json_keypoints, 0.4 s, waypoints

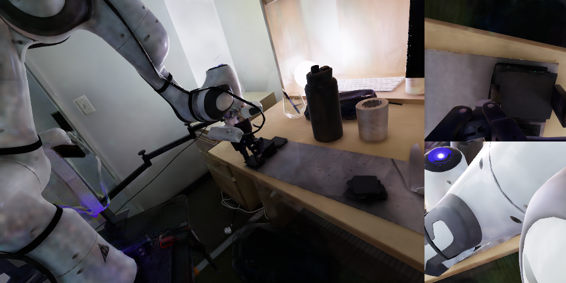R 486 265 30, 0 0 -100, -54 84 0, 51. Camera 387 -373 457, -1 91 -42, 91 -17 -38
{"arm": {"points": [485.6, 264.9, 149.5, 504.9, 234.8, 29.6, 466.3, 294.6, 29.4]}}

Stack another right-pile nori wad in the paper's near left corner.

{"arm": {"points": [489.9, 267.6, 147.3, 498.5, 253.9, 27.4, 481.7, 280.2, 27.2]}}
